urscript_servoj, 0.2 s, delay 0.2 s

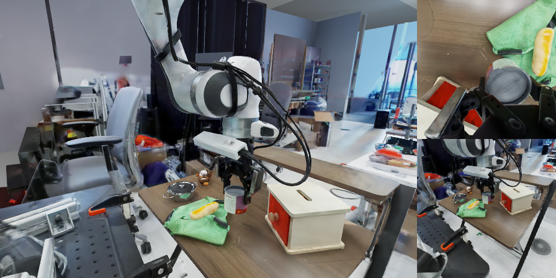R joints -10 36 9 -113 -11 148 -4, 602 1 101, -2 0 -100, -21 98 0, 64. Camera 284 -402 387, 48 84 -24, 87 -50 0
servoj([-0.1724, 0.6344, 0.1627, -1.9760, -0.1946, 2.5849, -0.0773])
rq_move(57)

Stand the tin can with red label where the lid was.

servoj([-0.2671, 0.5854, 0.1550, -2.0749, -0.1805, 2.6605, -0.1684])
rq_move(182)
